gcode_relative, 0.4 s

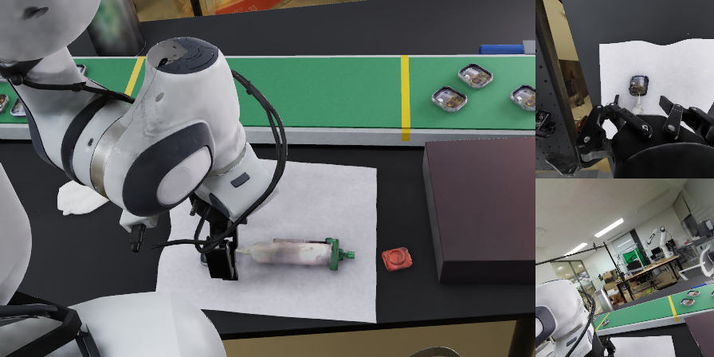R 355 -35 18, -1 -1 -100, 100 -1 -1, 88. Camera -123 -204 748, 63 14 -76, 9 -99 -11

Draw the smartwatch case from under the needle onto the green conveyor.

G91 G1 X-0.2 Y12.0 Z-2.8 A0.0 B0.0 C0.0 S88.0
